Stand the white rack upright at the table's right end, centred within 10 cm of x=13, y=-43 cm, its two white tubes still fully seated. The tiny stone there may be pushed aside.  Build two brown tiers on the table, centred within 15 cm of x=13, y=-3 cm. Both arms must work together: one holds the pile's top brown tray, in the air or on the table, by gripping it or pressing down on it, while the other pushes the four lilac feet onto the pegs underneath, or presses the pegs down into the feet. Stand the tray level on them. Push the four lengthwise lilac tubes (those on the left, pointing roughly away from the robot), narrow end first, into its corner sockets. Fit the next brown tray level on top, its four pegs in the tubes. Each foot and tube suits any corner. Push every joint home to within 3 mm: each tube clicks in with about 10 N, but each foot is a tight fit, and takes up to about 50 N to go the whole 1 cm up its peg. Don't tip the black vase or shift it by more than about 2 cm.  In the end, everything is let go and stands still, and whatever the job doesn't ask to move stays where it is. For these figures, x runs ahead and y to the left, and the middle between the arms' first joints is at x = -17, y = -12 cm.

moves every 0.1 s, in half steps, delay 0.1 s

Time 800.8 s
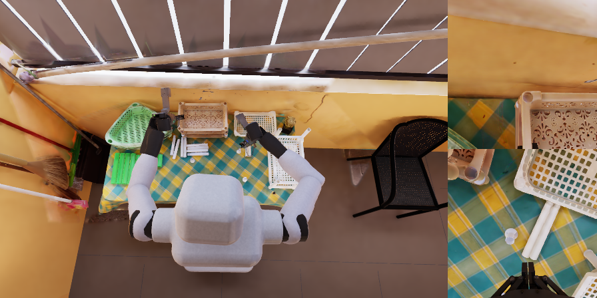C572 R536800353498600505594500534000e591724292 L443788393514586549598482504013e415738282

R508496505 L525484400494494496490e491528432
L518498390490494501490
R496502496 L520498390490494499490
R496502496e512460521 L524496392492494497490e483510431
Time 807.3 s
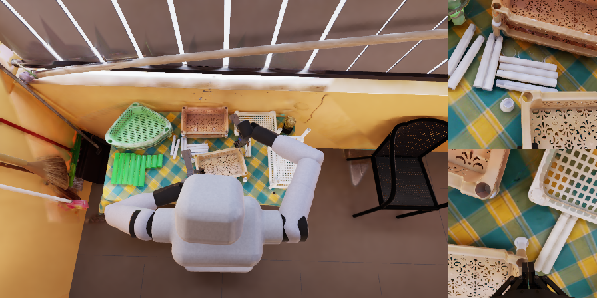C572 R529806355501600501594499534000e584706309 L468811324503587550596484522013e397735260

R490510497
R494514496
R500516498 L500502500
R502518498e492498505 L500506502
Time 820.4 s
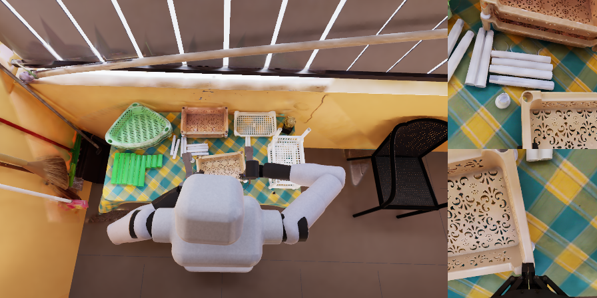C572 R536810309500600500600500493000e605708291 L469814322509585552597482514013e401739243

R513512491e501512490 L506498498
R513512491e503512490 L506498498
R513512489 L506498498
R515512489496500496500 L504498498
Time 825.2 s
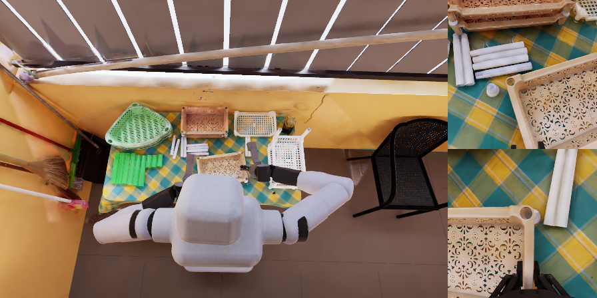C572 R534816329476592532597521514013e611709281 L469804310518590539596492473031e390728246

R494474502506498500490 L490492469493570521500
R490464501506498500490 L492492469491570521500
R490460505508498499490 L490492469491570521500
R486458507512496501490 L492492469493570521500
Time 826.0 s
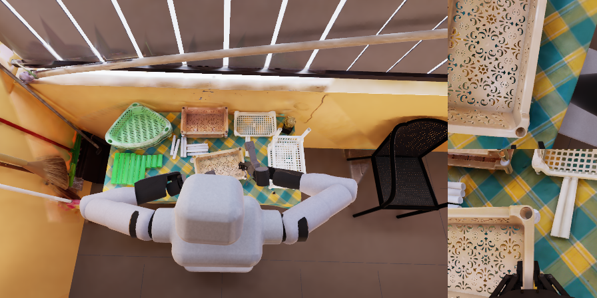C572 R530803332476586545596516521013e613706280 L466803295515599507531502405031e383715267

R476472500516494501490 L490490477495572520500
R484486495508496501490 L493492490497542512500
R492496495 L498496504500512504500
R498500498
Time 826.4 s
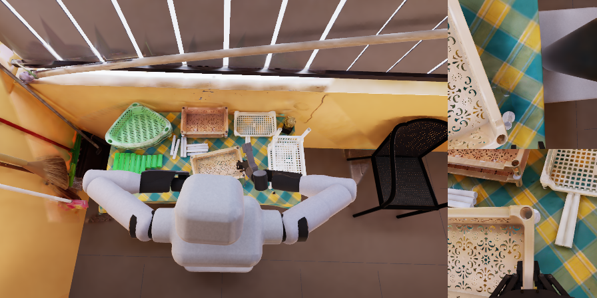C572 R527799332475581552596513526013e613707280 L465801291506600500494500400031e386707286

hold
hold
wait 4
R498508496 L498500500502500500468
R496518496500500504490 L498500500502500500468
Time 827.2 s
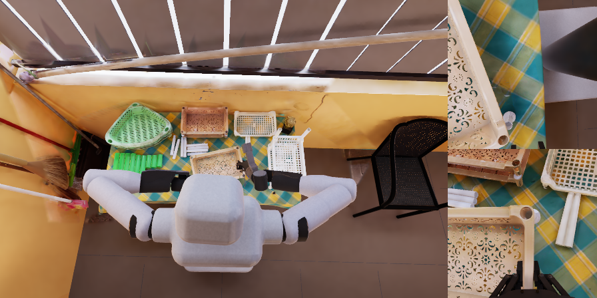C572 R527799332474581552596514526013e613707279 L465802291506600500494500400025e387707286

R498526494500498506490 L500500496498500500482
R502528496 L502498496e505492512
R504524496 Le505490514
R502518500 L498498504
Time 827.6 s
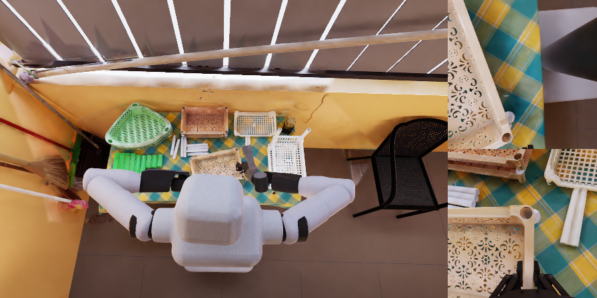C572 R526803331471580552595517527013e612708279 L465802290506600499494500400000e387706287

R502518500
R502518500
R502512500
R504508500 Le507488516
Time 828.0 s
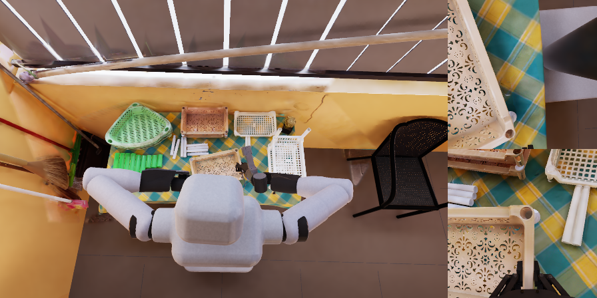C572 R526806331471580552595517527013e611710280 L465801291506600500494500400000e387705287

R504506498 Le507488518
R504504496
R504504494
R504502496
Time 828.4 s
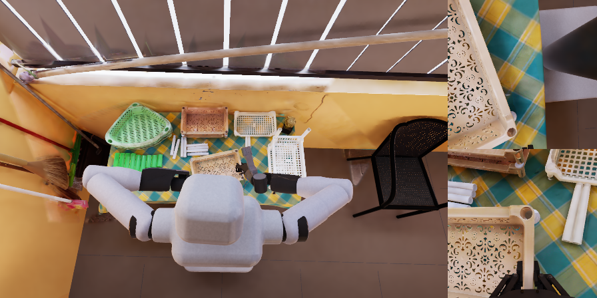C572 R526807330471580552595517527013e611710280 L465801291506600500493500400000e387704289

R504504496
R506506496498500500490 Le510486521
R506510498490502499490 L504506500500500502500e516492527
R506514502484502495490 L502510506502502506500
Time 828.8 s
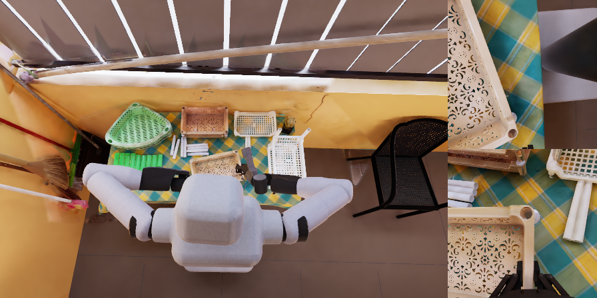C572 R526808329471581550595518526013e611710280 L465801290506600499494500400000e388703291

R501510512486500495490 L502514500500500506500
R501512512484502495490 L504514498500498506500
R503514510482502495490 L504516498500498506500
R503512512482502495490 L506516498
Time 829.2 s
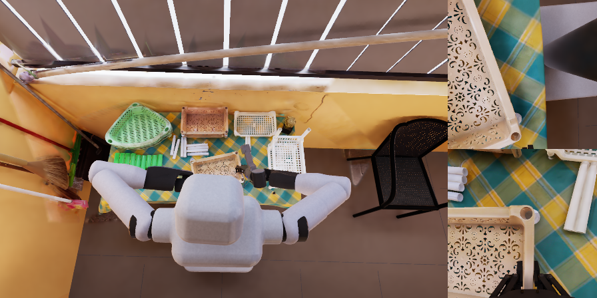C572 R526812328474589537596518523013e609710283 L467804290502600501493501400000e392705294

R503506512490500497490 L500510498
R501498512e498506498 L496504498e511492517
R502498506e502506494 L494504498e509490515
R504502502 L494502506
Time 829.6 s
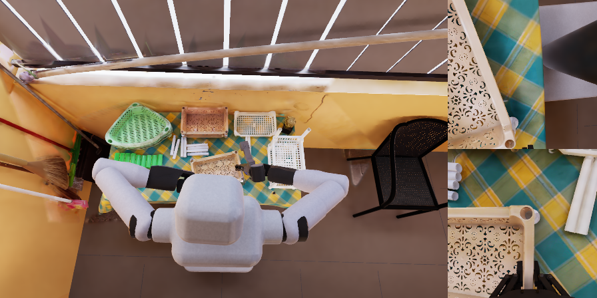C572 R526812329475591533596518522013e608711284 L467805290502600500493500400000e394706296

R506502502 L496502502
R504500502 L496502502
hold
hold
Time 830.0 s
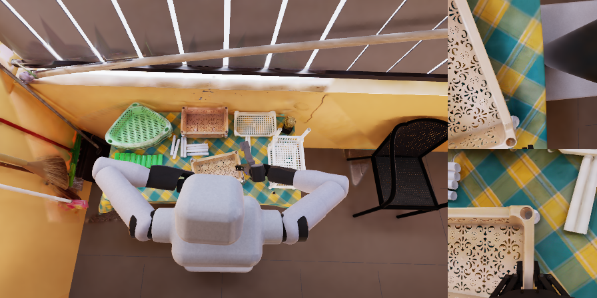C572 R527812329475591533596518522013e608711284 L467805290501600500493501400000e394705296

hold
hold
L502504506
L505506514
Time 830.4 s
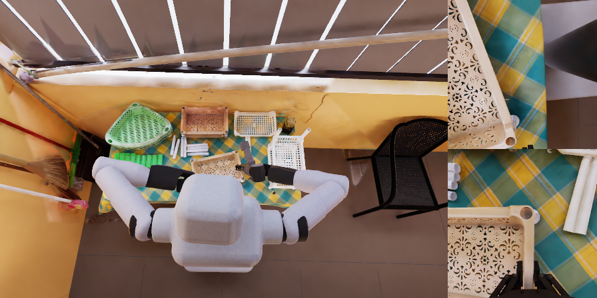C572 R527812329475591533596518522013e608711284 L467805291501600501494501400000e395704297

L503508518500500502500
L503508518e522482530
L505508518e525476534
L502506524
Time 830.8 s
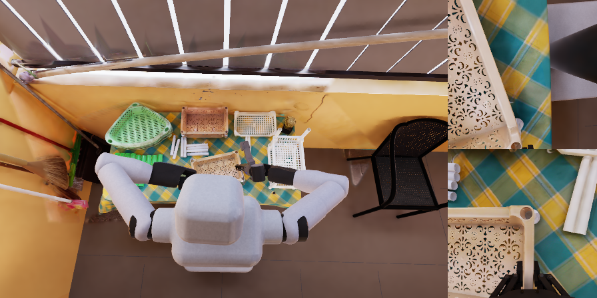C572 R527812330476591533596518522013e608711284 L468807293501600500494500400000e397703300

L501510518
L501514512
R500504500 L500510506e520484523
R500508498 L500506502e522480525
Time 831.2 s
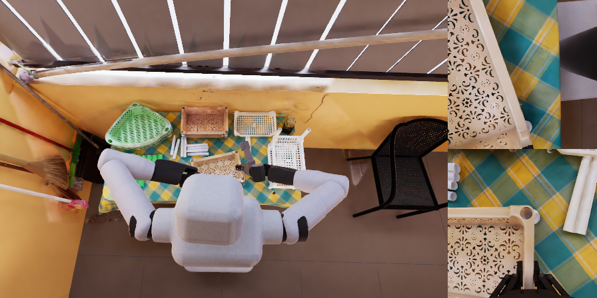C572 R527812329476591533596518522013e608711284 L469809296501600500494500400000e400701304

R500510498498500502490 L498504504
R500510498 L498504502
R500510498 L498504500
R500510498498500502490 L498506498e511492511
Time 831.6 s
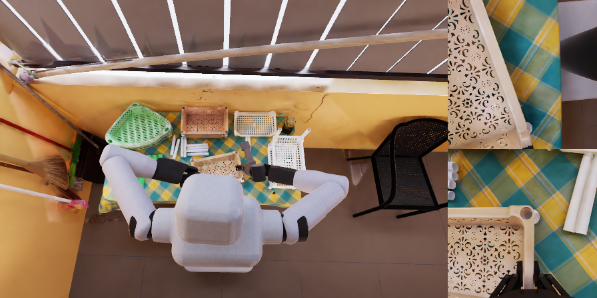C572 R527814329475591532596519521013e608711283 L469810296500600501494501400000e403699307

R500512496 L496506498e513490513
R500510496498500502490 L494506498498500502500
R500508496 L494506496
R500504498 L492506497
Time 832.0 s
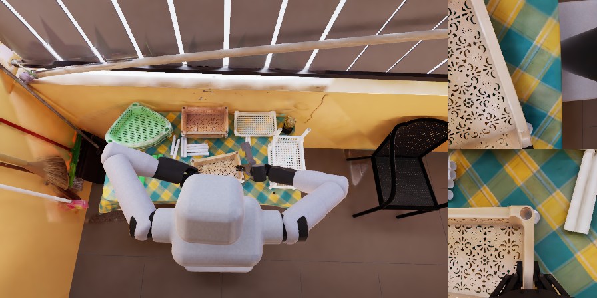C572 R527815329473591532596520521013e608712283 L469810296500600500494500400000e404698308

R498502498 L492508495
L490508495
L490508495498500504500e509496507
L487508493e509496507
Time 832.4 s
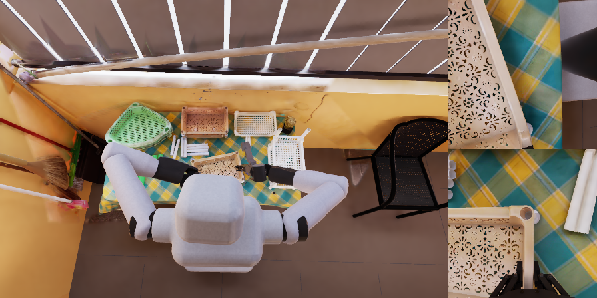C572 R527815329474591532596520521013e608712283 L469810296500600501494501400000e404698308

L487508493
L485510493
L485510493496498504500
L483510493496498504500
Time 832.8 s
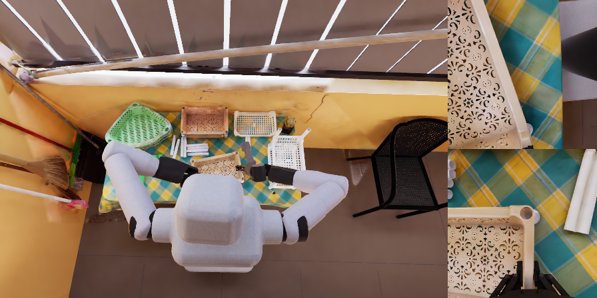C572 R527815329474591532596520521013e608712283 L469811296500600500494500400000e405697309

L483512491496498504500
L481512491498498506500
L481512491
L483512491
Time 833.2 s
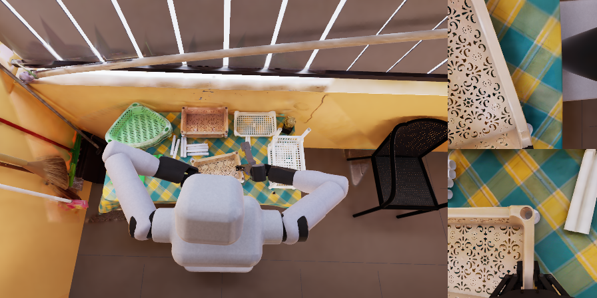C572 R527815329474591532596520521013e608712283 L469811296500600500494500400000e405697309

L483512491
L481512491
L481512491
L483512491
L483512491
L481512491
L469478492498500502500
L457442493500500500500
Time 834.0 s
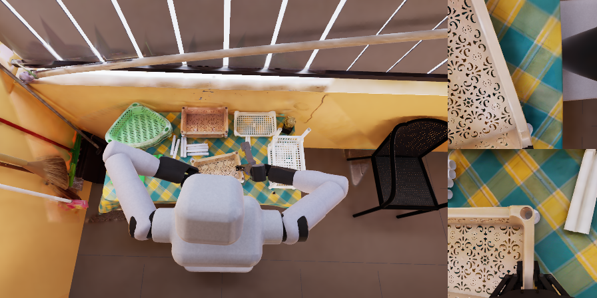C572 R527815329474591532596520521013e608712283 L467810296499600500494500400000e404697308

R500486498 L458438533502470498500
R502470500 L457454569504442496500
R502460506 L455468593506428496500
R501456512498500500490 L455474597504426498500
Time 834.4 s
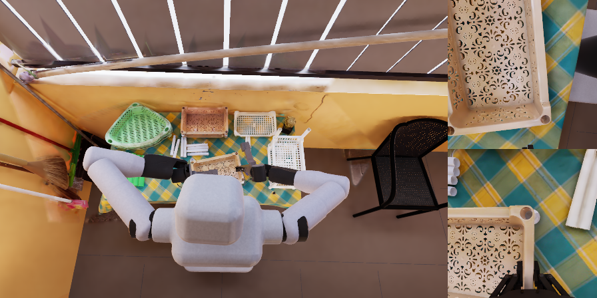C572 R527813328473592530595521521013e609710283 L458800303500600500521500402000e393690300

R497462514490500497490 L463482599506426498500
R496468524485502493490 L467486601506426496500
R490470529483502493490 L477500598504426496500
R490472529483502493490 L485510603504428498500
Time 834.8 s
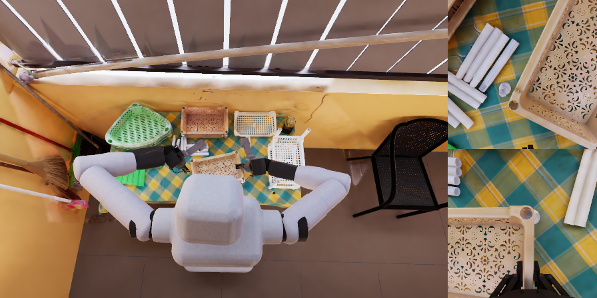C572 R526807328477595520596520518013e608708286 L451797323502600503570501428000e387690294

R492474531483502493490 L494512583502442498500
R492474529481500493490 L495510569504454500500
R496482524492500497490 L496506534502478500500
R497488520e496508500 L501502510
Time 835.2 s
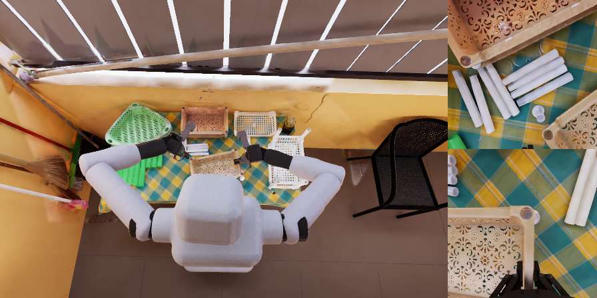C572 R525803331481598506597517515013e604707293 L450799338501600505592501461000e391692298

R501496508e502510494 L500502498
hold
R502500504
R502498506
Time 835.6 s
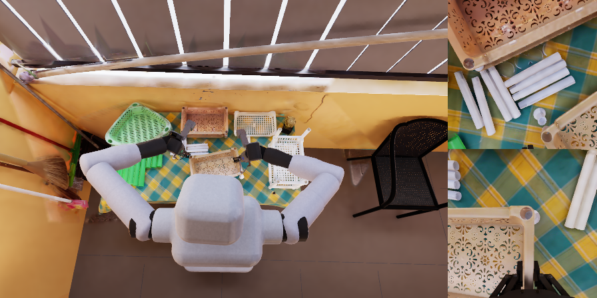C572 R525802332482598506597517515013e603708293 L450799339501600505592501461000e391692298

R502498504
hold
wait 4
R500506502502500498490
R500512502502500494490
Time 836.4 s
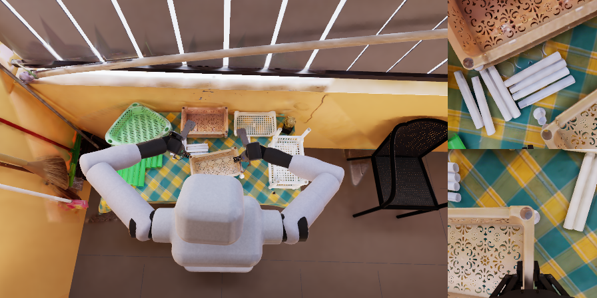C572 R525802333482598507597517515013e603708293 L450799339501600505592501461000e391693298

R498516500
R496516498
R498516498
R498516498
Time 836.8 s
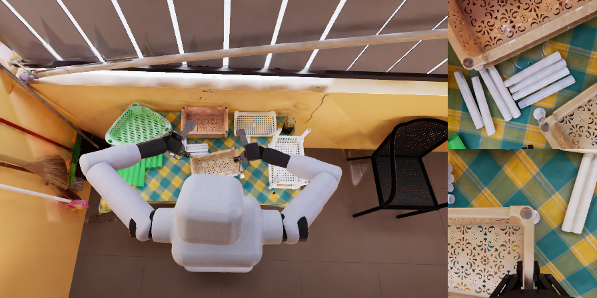C572 R525805333484598508598514515013e602709293 L450799339501600505592501461000e391693298

R500512498
R502508498e499512492
R502506500e499512492
R500506500
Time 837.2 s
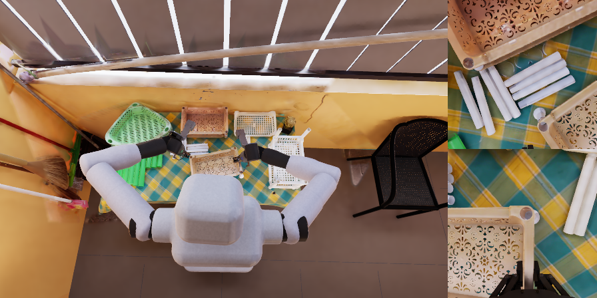C572 R525806334484598508598515515013e601711293 L450799339501600505592501461000e391693298

R500506502
R500506504
R500506504502500500490 L502506502
R502506504504500500490 L504512504498500500500
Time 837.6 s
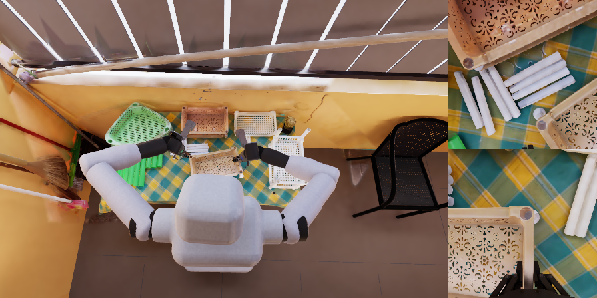C572 R524807335483598508598515516013e601712293 L450800339502600505592501461000e392693299

R502510500510500501490 L506514506496498502500
R504514498514500503490 L504514506
R505520490516498503490 L505516508496500502500
R505520492518498503490 L504516506
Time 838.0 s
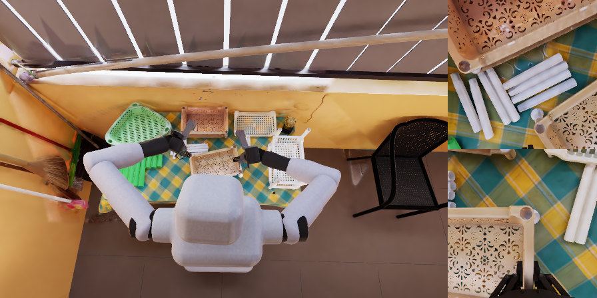C572 R524808336481596519597515518013e603713290 L450802340500600503592501462000e394694301

R505520488516500503490 L506516506496500500500
R505522490516500503490 L504516504
R505516490508500501490 L500510504
R505510488 L500504500
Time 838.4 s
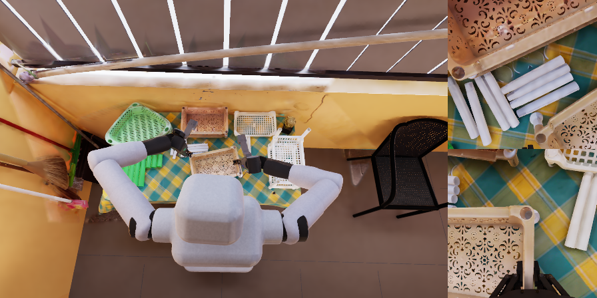C572 R524811336479593530597516520013e605714287 L451805341500600501592500462000e396695302

R504506494
R504506494
R504504494
R504504496
R502502498
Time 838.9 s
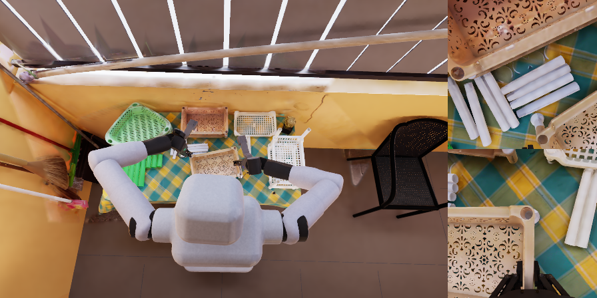C572 R524811335479593530597516520013e605714286 L451805341500600501592500462000e396696302

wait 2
L506502500
L512504499
L516506499
L516506499498500500500
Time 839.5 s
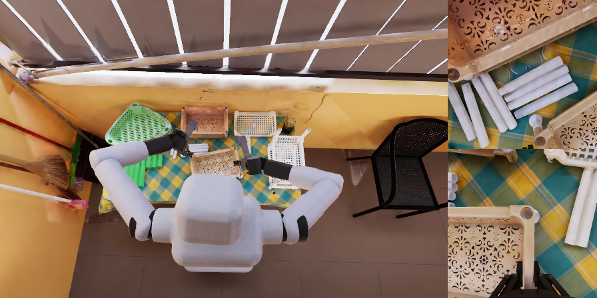C572 R525812335479593529597516520013e605714286 L453806341500600501592500462000e397696303

L516506499
L516504499
L516504499
L516504499
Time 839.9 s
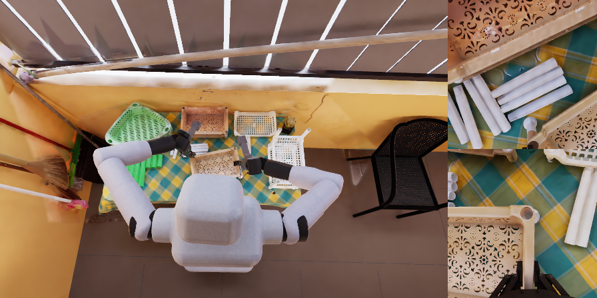C572 R525812335479593529597516520013e605714286 L456807341500600500592500462000e399697305

L514508501
L510510501e506520498
R500504500 L504510500e502520494
R500508500502500502490 L502512498
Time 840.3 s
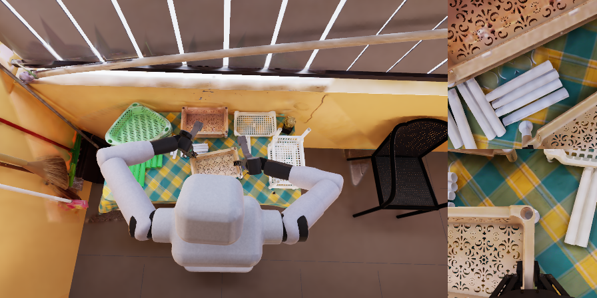C572 R525812335479593529597515520013e605714286 L458808341500600501592500462000e401699305

R498510500 L498512496
R498510500500500504490 L493514492498500502500
R498510502 L491516489
R498510500 L491518487
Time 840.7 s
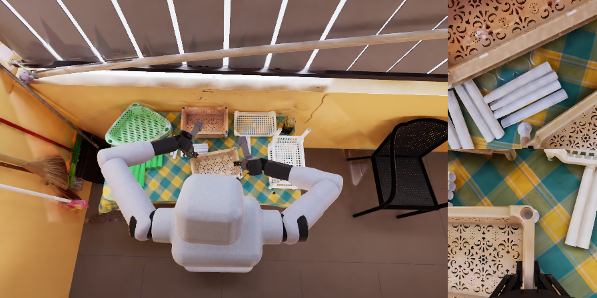C572 R525814335478593530597517520013e605715286 L459809341500600501592500461000e401700305

R496508500500500504490 L489520487
R496508500 L489520485496500502500
R496504500 L487520483494500504500
L487520483494500504500
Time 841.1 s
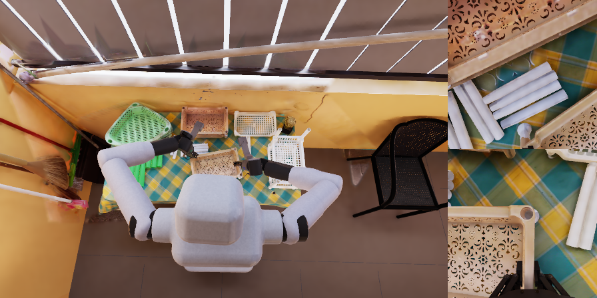C572 R525815335476593530596518520013e605715286 L459809341500600500592500461000e401701305

L487520483
L487520481
L485520481e495516490
L484522479e495516490
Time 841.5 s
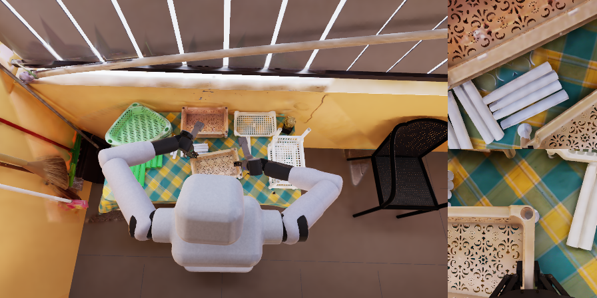C572 R525816335476593530596518520013e605715286 L459810341500600500592500461000e402701305

L484522479
L484522477494498502500
L484522477494498504500
L484522477494498504500
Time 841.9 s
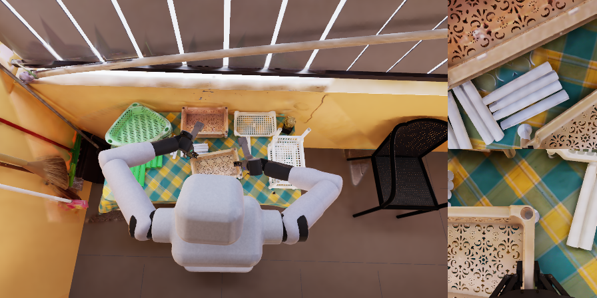C572 R525816335476593530596518520013e605715286 L459810341500600500592500461000e401702304

L484522475494500504500
L482524475494500502500
L484522475494500502500
L484522475494500504500
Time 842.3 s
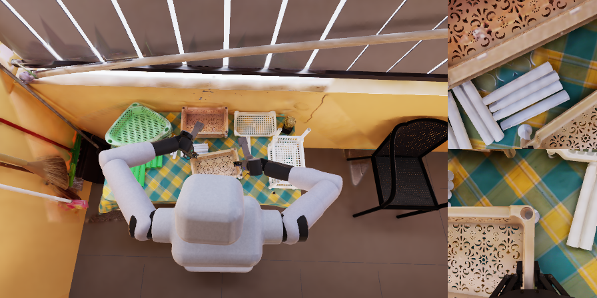C572 R525816335476593530596518520013e605715286 L459810341500600500592500461000e401702304

L484522475494500504500
L484522475494500504500
L484522475494500502500
L484520475494500502500
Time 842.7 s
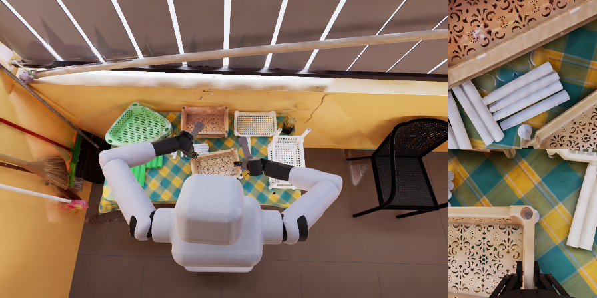C572 R525816335476593530596518520013e605715286 L459811341500600501592500461000e401702304

L484520475494498504500
L484520475494498504500
L484520475494500504500
L484522475494500502500
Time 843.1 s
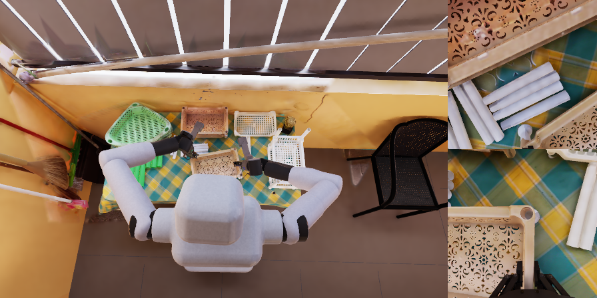C572 R525816335476593530596518520013e605715286 L459811341500600501592500462000e401702304

L484522475494500502500
L484520475494500504500
L484520475494500504500
L484520475494500504500
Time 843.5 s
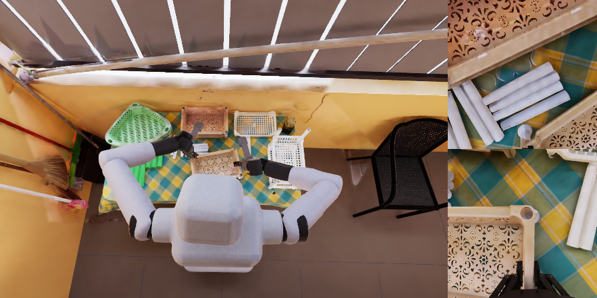C572 R525816335476593530596518520013e605715286 L459811341500600501592500462000e401702304

L484520475494500504500
L484520475494500504500
L484520475494500502500
L484520475494500502500
L484520475494500504500
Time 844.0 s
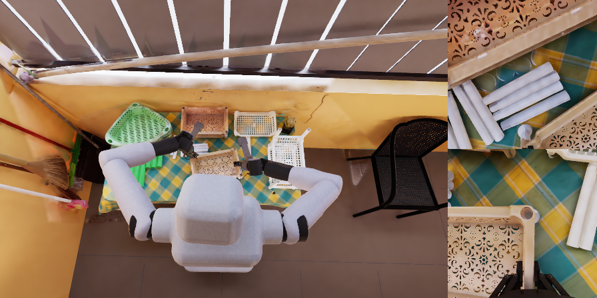C572 R525816335476593530596518520013e605715286 L459811341500600500592500462000e401702304

L484520475494500504500
L484520475494500504500
L484520475494500502500
L484520475494500502500
L484520475494500504500
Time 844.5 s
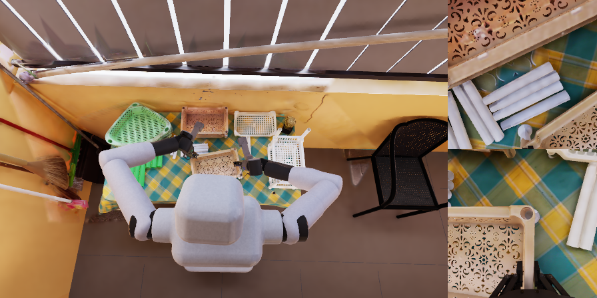C572 R525816335476593530596518520013e605715286 L459811341500600500592500462000e401702304

L484520475494500504500
L484520475494500504500
L484520475494500504500
L484520475494500504500
L484520475494500502500
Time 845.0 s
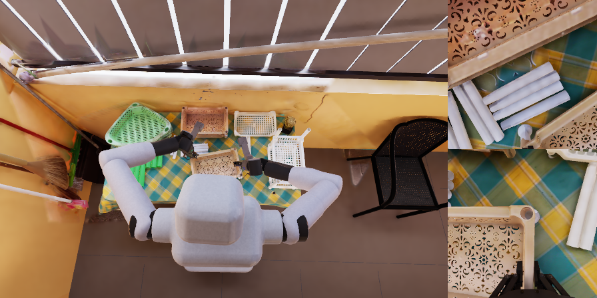C572 R525816335476593530596518520013e605715286 L459811341500600501592500462000e401702304

L484520475494500502500
L484520475494500504500
L484520475494500504500
L484520475494500504500
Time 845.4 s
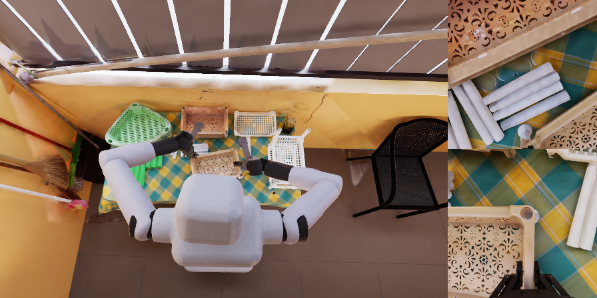C572 R525816335476593530596518520013e605715286 L459811341500600501592500462000e401702304

L484520475494500502500
L484520475494500502500
L484520475494500504500
L484520475494500504500
L484520475494500504500
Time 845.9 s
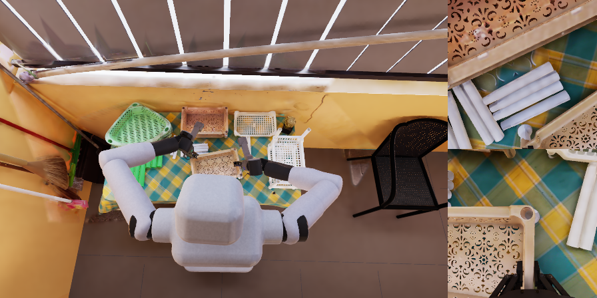C572 R525816335476593530596518520013e605715286 L459811341500600501592500462000e401702304

L484520475494500504500
L484520475494500504500
L484520475494500502500
L484520475494500502500
L484520475494500504500
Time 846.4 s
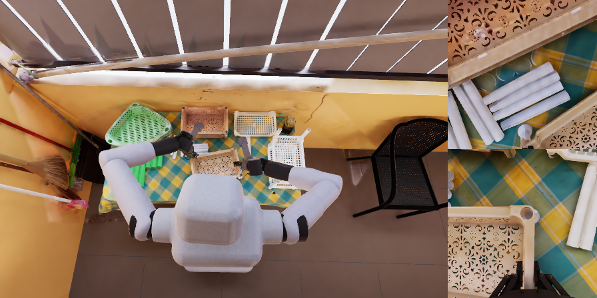C572 R525816335476593530596518520013e605715286 L459811341500600500592500462000e401702304

L484520475494500504500
L484520475494500504500
L484520475494500502500
L484520475494500502500
L484520475494500504500
